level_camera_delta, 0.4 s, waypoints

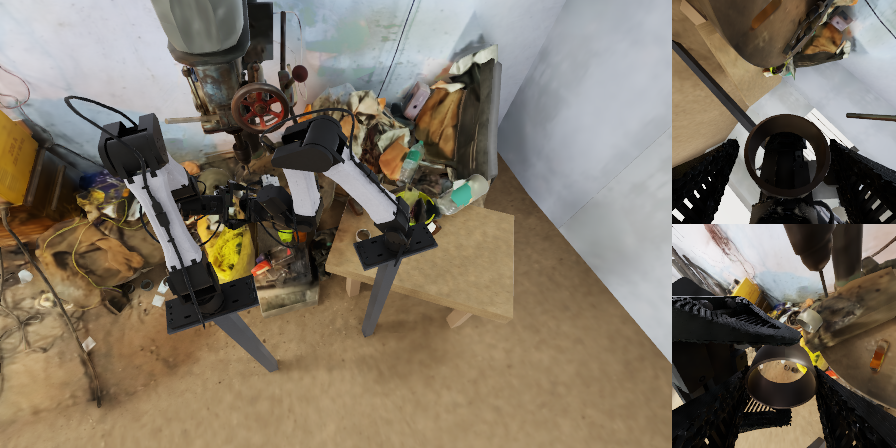R -252 791 579, -73 42 54, 68 53 50, 62. L -253 793 576, 86 41 30, 9 -71 70, 93. Camera 1240, 0 84 54, 100 0 0

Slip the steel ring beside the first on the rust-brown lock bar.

R500500500500500500459 L497500508503499501501
